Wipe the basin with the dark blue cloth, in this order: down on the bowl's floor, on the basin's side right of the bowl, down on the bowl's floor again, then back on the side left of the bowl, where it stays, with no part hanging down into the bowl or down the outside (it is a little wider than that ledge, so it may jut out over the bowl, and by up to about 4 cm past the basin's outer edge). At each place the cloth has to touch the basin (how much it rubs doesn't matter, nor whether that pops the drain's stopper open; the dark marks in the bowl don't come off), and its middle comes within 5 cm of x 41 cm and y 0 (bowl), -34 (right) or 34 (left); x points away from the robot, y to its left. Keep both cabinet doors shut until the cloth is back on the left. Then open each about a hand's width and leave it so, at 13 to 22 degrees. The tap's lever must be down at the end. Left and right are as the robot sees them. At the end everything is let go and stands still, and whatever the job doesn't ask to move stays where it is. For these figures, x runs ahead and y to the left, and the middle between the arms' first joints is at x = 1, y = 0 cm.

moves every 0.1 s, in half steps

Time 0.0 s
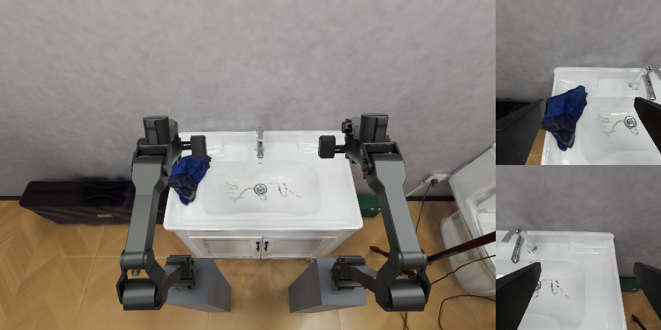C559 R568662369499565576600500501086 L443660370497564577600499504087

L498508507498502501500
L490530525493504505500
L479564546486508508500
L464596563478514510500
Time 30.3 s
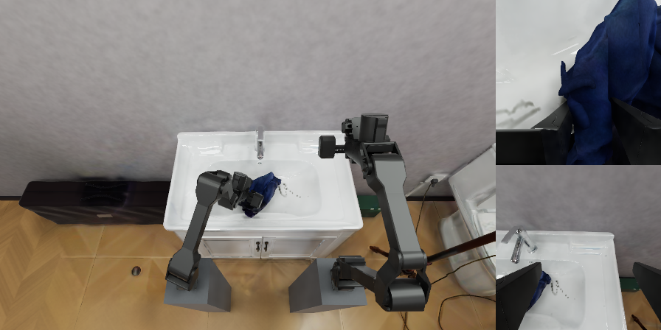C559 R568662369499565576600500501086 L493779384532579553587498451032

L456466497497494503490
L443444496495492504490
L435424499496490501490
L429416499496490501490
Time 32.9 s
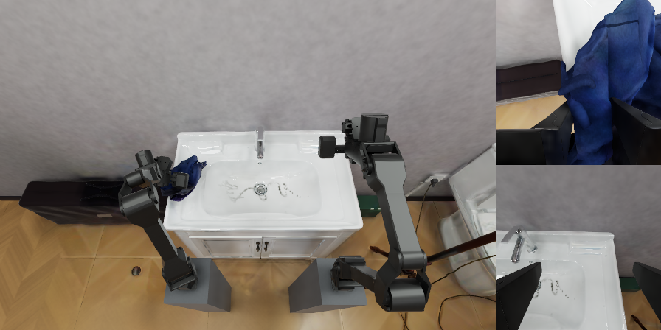C559 R568662369499565576600500501086 L414742382509587548599498484031

L492506501
L497504497
L497504497
L497506497
L497504497
L497504497
L497504497
L497504497
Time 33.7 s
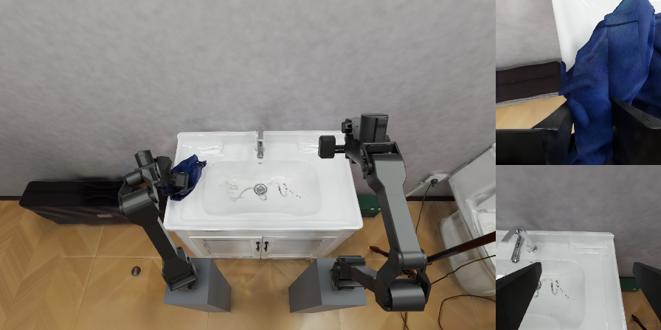C559 R568662369499565576600500501086 L413743382510587548599498483031

L497504497498498501540
L497504497498498501540
L497504497498500501540
L499504498500500500530
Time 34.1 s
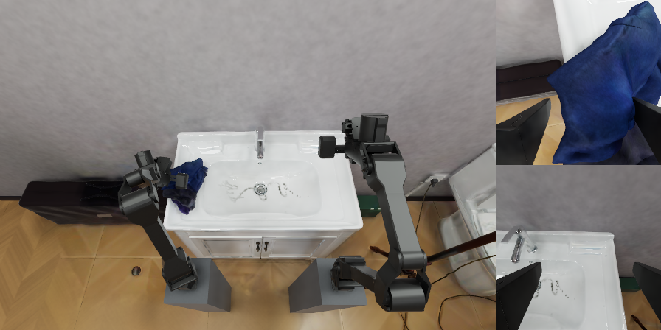C559 R568662369499565576600500501086 L413743381509588547599498484078

L498500501500500500510
L500500500500500500506
hold
hold
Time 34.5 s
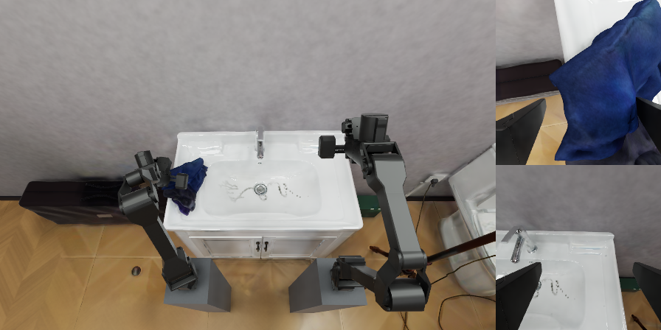C559 R568662369499565576600500501086 L413744381509588547599498484086

hold
hold
L498482490
L497464480
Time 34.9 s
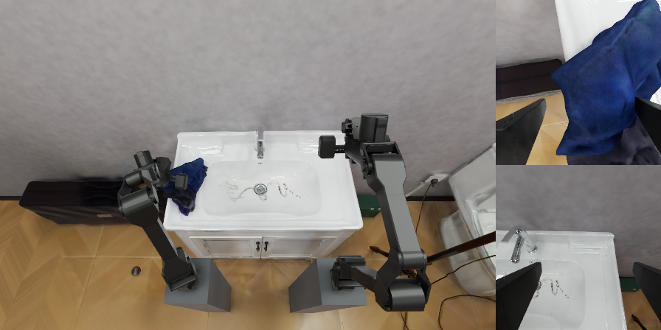C559 R568662369499565576600500501086 L412742380509588547599499484086

L494436466
L491418454
L527414452500510500500
L564422455500520500500
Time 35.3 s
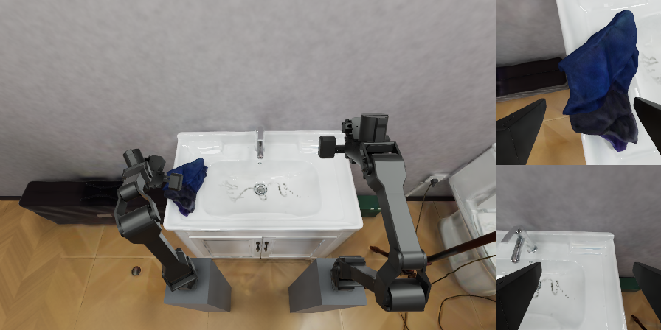C559 R568662369499565576600500501086 L415726372510588547598499481086

L552456474500516500500
L518484491
hold
hold
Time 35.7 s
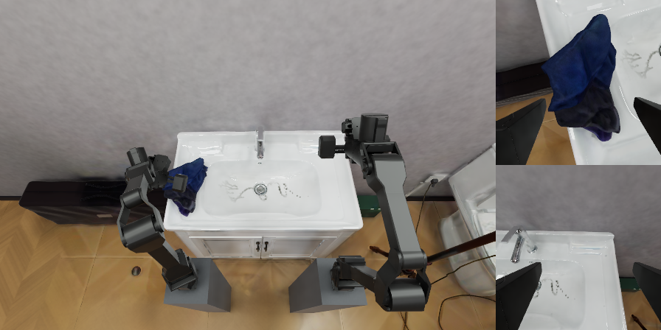C559 R568662369499565576600500501086 L419722369512588546597499476086

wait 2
L504502500500502500500
L515504501499508503500
L534508504498518507500
L553514506498528511500
L570518504497536514500
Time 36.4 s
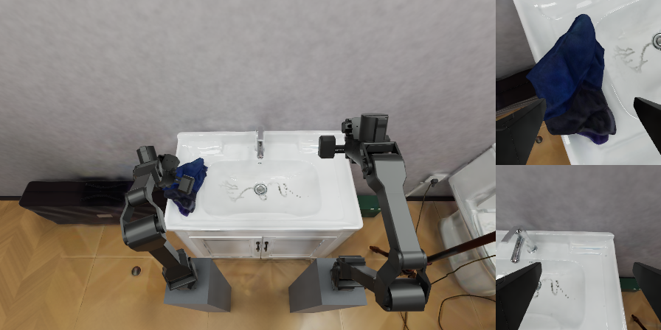C559 R568662369499565576600500501086 L427724370514589543593504462086

L584520501497544516500
L597524496497552520500
L605526490498558522500
L613526481498564524500
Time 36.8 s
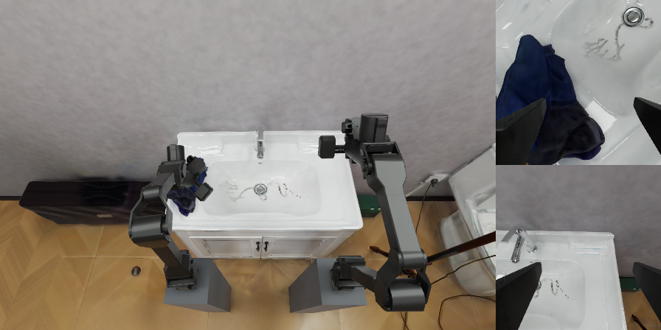C559 R568662369499565576600500501086 L447729369516592536571514431086

L617528471499568526500
L620528461502574527500
L620530450504578528500
L616530439505580530500
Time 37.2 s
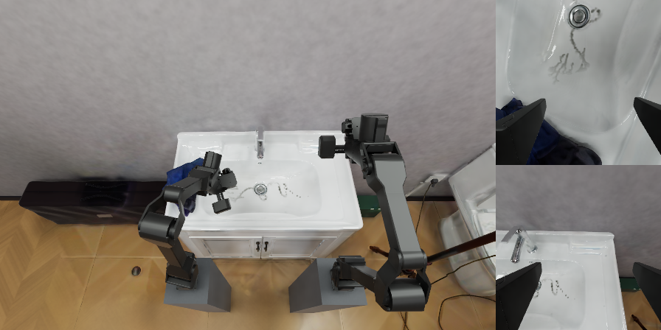C559 R568662369499565576600500501086 L472735360515595529523525406086

L613526430507582529500
L603526423507582529500
L595526417509582529500
L585522413511582528500
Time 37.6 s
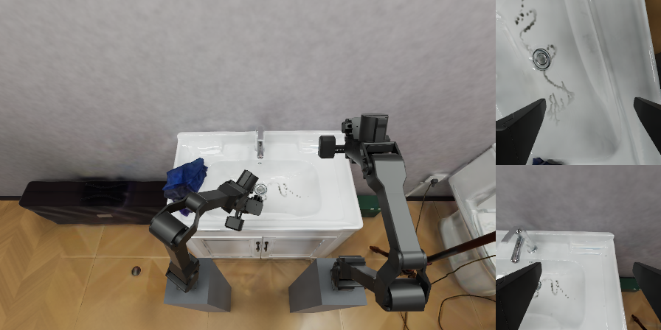C559 R568662369499565576600500501086 L492740344512596526464528411086

L575520410512580526500
L564518410514578525500
L554518411513574523500
L542516414513570523500
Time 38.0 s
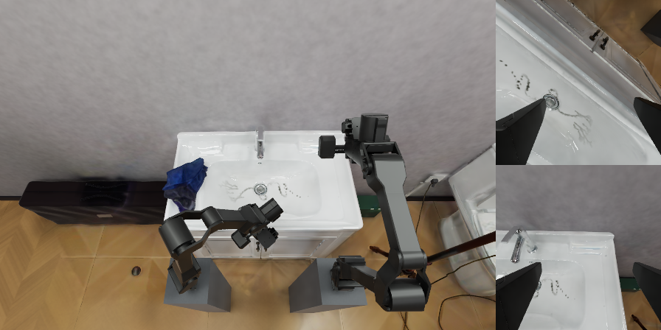C559 R568662369499565576600500501086 L504744325510595528420525446086

L534512421513564518500
L524510429513558517500
L520508439512550515500
L514506448511542513500
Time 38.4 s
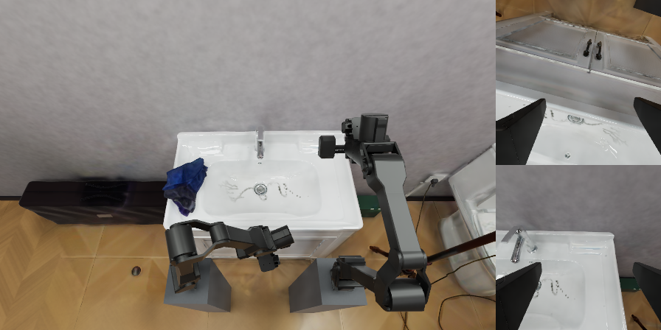C559 R568662369499565576600500501086 L509746312511594532403517483086

L509506456510534509500
L506504470507526506500
L504504482503516503500
L502502493501506502500
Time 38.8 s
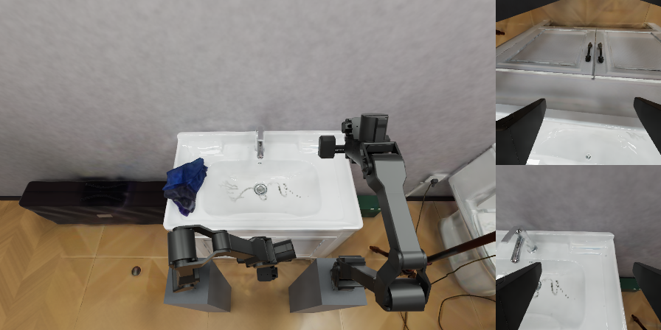C559 R568662369499565576600500501086 L510746306513593534401514499086

hold
hold
hold
hold
L504502500
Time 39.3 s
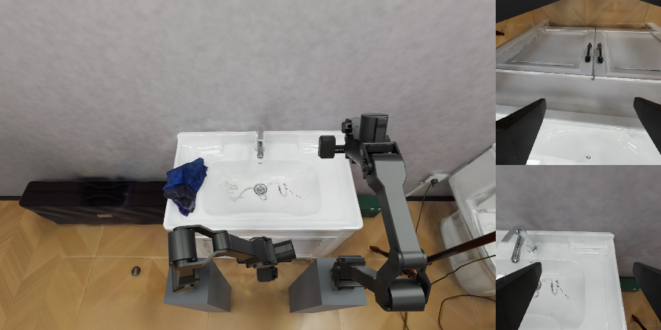C559 R568662369499565576600500501086 L510746306513593534401514499086

L508510505
L517520511
L525532514501500502500
L532544518501500504500
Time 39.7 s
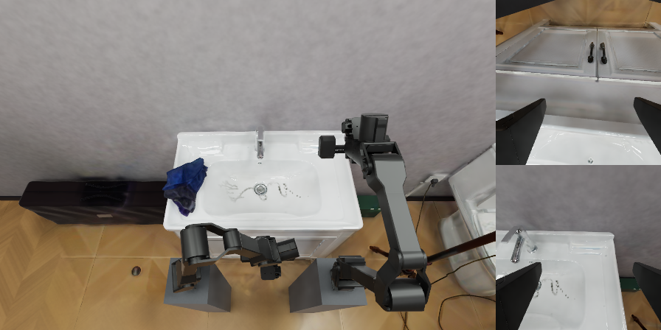C559 R568662369499565576600500501086 L513751308512593534401513498086

L534556521502500506500
L535570525
L531582527501500504500
L528594528502500506500
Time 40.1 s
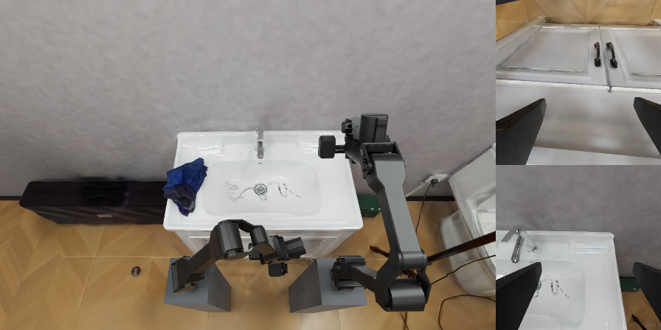C559 R568662369499565576600500501086 L519766313508593535400510498086

L521604526502500506500
L512612526502500506500
L500616523502500506500
L491618522502500506500
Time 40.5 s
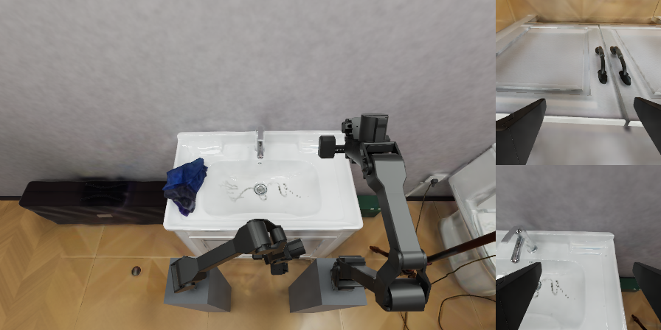C559 R568662369499565576600500501086 L521789318505593537400506498086

L480618516500500506500
L474612512
L467604508501502504500
L465594504501502504500
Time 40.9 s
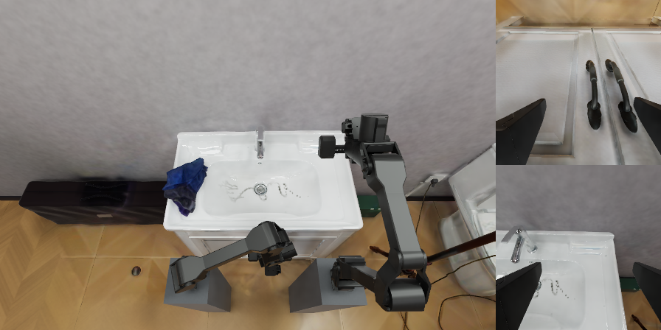C559 R568662369499565576600500501086 L515811320502593537400503499086

L465580503501500504500
L468564501
L475548501501500502500
L485528499
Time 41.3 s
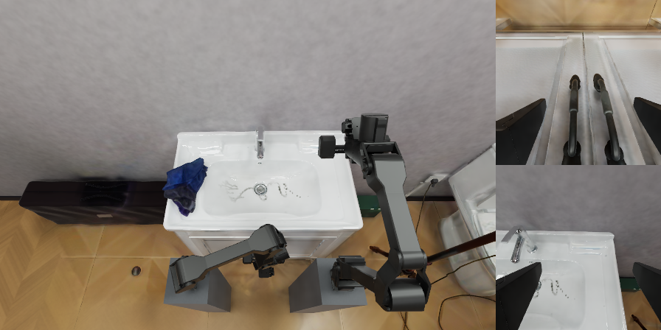C559 R568662369499565576600500501086 L509823320500593538400501498086

L496510500
hold
hold
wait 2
L501500515
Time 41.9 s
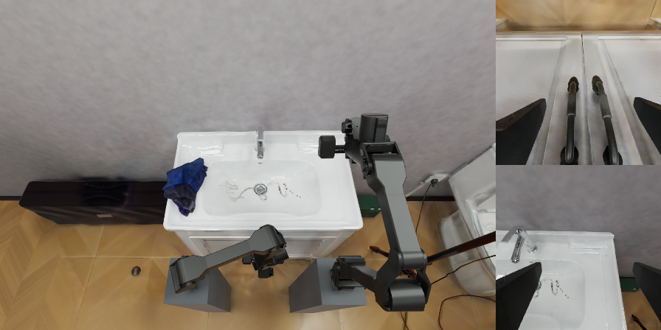C559 R568662369499565576600500501086 L508824320500593538400501499086

L501502542
L500500551
L502500527
L500500504
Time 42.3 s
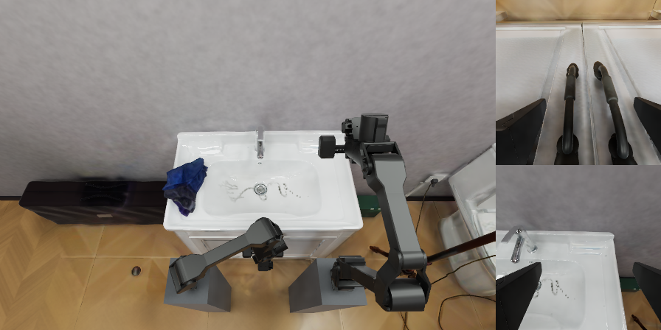C559 R568662369499565576600500501086 L508824327500593538400501499086

hold
hold
hold
L502500499500500500495
L500500500500500500495
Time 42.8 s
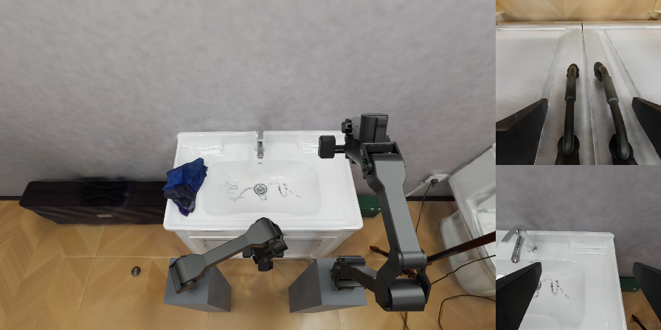C559 R568662369499565576600500501086 L508824327500593538400501499081

L500500500500500500495
L498500501500500500495
L500500500500500500495
L500500500500500500495
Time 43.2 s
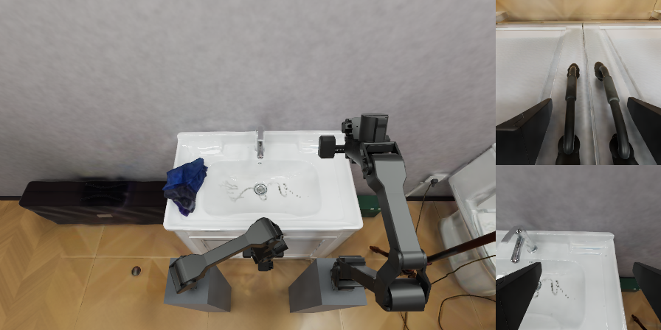C559 R568662369499565576600500501086 L508824327500593538400501499072

L502500499500500500495
L500500500500500500495
L500500500500500500495
L500500500500500500495
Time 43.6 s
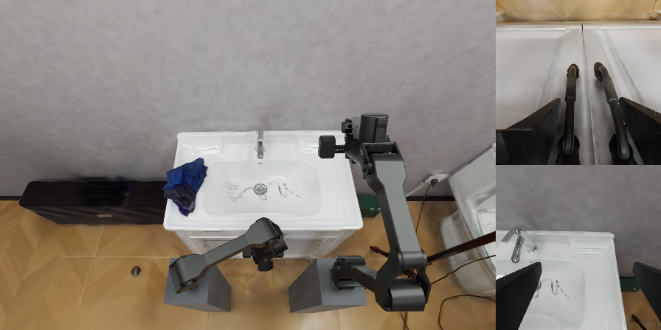C559 R568662369499565576600500501086 L508824327500593538400501499059

L500500500500500500495
L498500501500500500495
L500500500500500500495
L500500500500500500495
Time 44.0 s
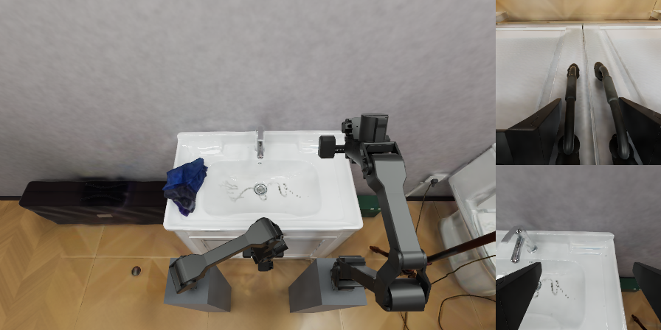C559 R568662369499565576600500501086 L508824327500593538400501499052

L502500499500500500495
L500500500500500500495
L500500500500500500495
L500500500500500500495
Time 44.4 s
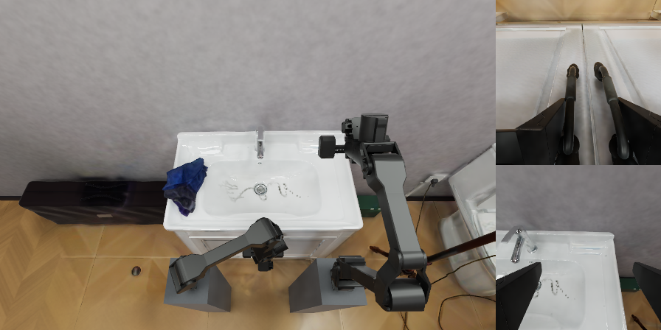C559 R568662369499565576600500501086 L508824327500593538400501499048

L500500500498500501508
hold
hold
hold
